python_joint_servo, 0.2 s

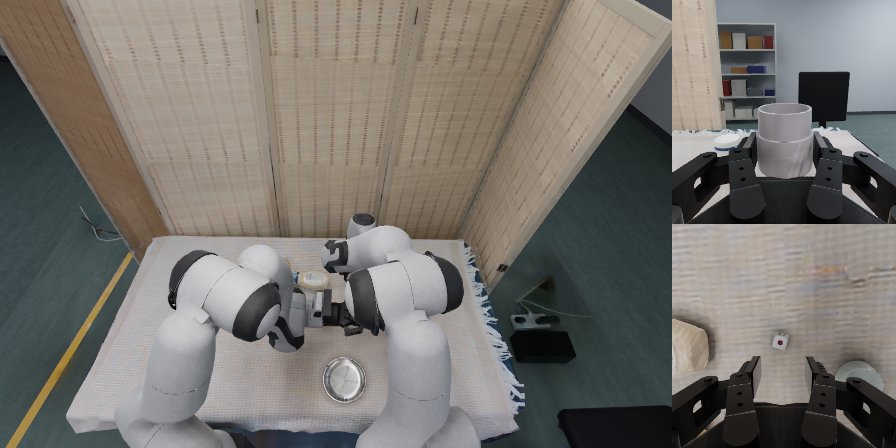R joints 17 26 -6 -120 8 145 -36, 573 -140 73, -1 3 -100, -8 -100 -3, 40. L joints -34 29 6 -136 -119 95 121, 381 -194 155, 1 -100 0, -100 -1 0, 45. Camera -125 -69 1141, 67 0 -74, 3 -100 3
right.servo_j([0.289, 0.452, -0.104, -2.094, 0.137, 2.539, -0.628])
right.gripper.move(0.040)
left.servo_j([-0.593, 0.507, 0.100, -2.373, -2.075, 1.659, 2.104])
left.gripper.move(0.045)

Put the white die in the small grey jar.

right.servo_j([0.325, 0.473, -0.125, -2.064, 0.095, 2.527, -0.575])
left.gripper.move(0.005)
